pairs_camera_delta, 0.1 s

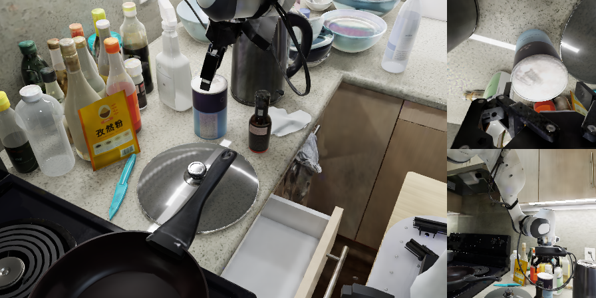R -32 -160 937, -24 67 71, -22 67 -71, 88. Camera 669, 0 -74 -68

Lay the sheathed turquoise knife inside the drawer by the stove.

position x=-25 y=+6 z=-29 rotation rx=+3.2 ry=-6.3 rz=-9.2
